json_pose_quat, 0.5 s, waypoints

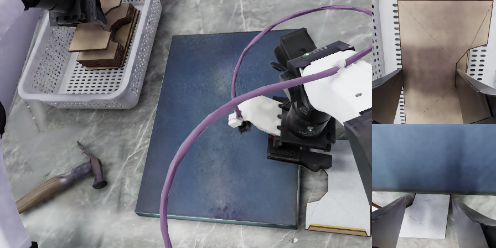R 283 -161 20, -2 30 -95, 100 -2 -3, 62. L 571 326 94, 58 -1 -81, -2 -100 0, 67. Camera -19 -189 717, 43 33 -84, 13 -95 -30
{"right": {"position": [0.283, -0.161, 0.020], "rotation": [0.115, -0.706, -0.692, -0.097], "gripper": 0.062}, "left": {"position": [0.571, 0.326, 0.094], "rotation": [0.005, 0.952, -0.008, 0.305], "gripper": 0.067}}

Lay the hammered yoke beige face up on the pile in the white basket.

{"right": {"position": [0.286, -0.161, 0.015], "rotation": [0.111, -0.711, -0.686, -0.105]}, "left": {"position": [0.576, 0.325, 0.064], "rotation": [0.005, 0.954, -0.006, 0.299], "gripper": 0.026}}
